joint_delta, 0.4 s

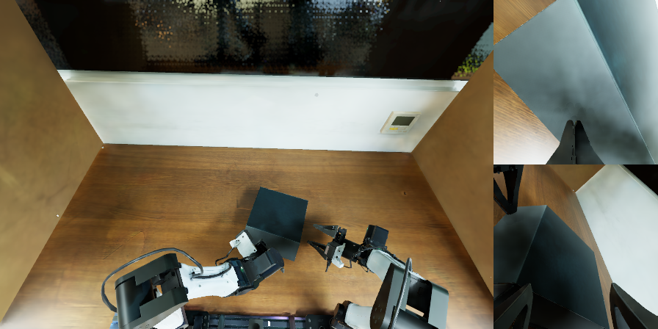R joints -26 81 25 -15 -81 -119, 252 -185 141, 48 87 -14, 63 -23 74, 60. L joints -64 88 34 3 -34 -95, 231 -15 74, 72 -24 -65, 39 -63 67, 0. Camera -60 45 901, 62 0 -78, 3 -100 2

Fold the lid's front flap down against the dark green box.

R499494522483501493501 L566620542581549568500
